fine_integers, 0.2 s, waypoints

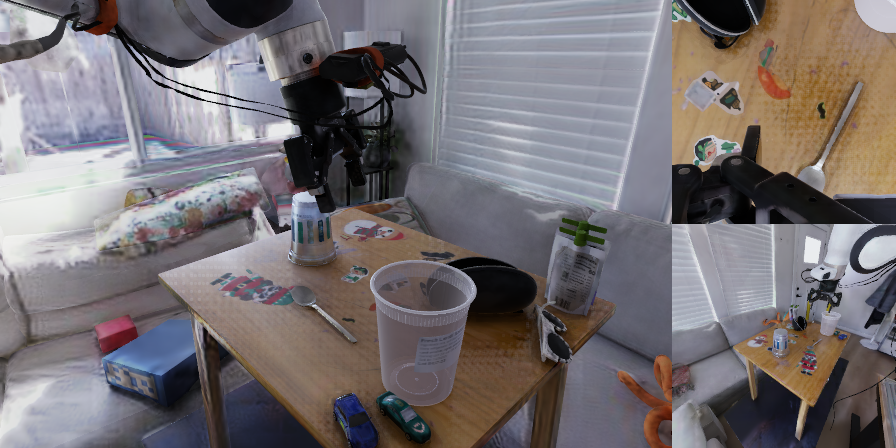R 538 -54 196, 17 -23 -96, -95 -28 -10, 89. Camera 133 -449 392, 65 66 -38, 71 -71 -3
53799,-5379,19594,24162,-18322,4177,8883

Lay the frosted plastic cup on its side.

51414,-8467,18851,25128,-18687,3128,8875
